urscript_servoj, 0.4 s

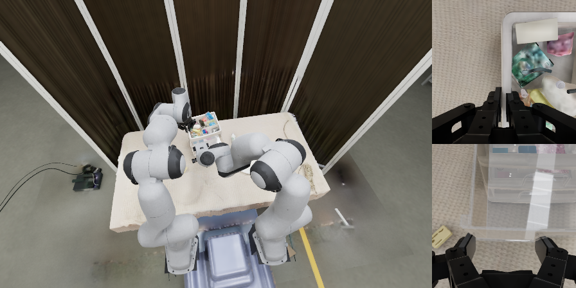R joints 15 10 20 -136 -76 166 46, 457 102 142, 52 13 -85, 24 -97 0, 63. L joints 6 17 -13 -105 4 121 -68, 623 181 228, 0 0 -100, 24 -97 0, 5. Camera -195 40 1248, 56 -3 -83, -8 -100 -2
servoj([0.2649, 0.1791, 0.3412, -2.3712, -1.3244, 2.8950, 0.8012]) # right
rq_move(66) # right
servoj([0.0978, 0.2898, -0.2224, -1.8378, 0.0744, 2.1204, -1.1905]) # left
rq_move(240) # left

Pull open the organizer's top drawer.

servoj([0.2636, 0.1840, 0.3403, -2.3669, -1.3168, 2.9030, 0.7932]) # right
rq_move(0) # right
servoj([0.0983, 0.2895, -0.2220, -1.8386, 0.0741, 2.1243, -1.1913]) # left
rq_move(174) # left
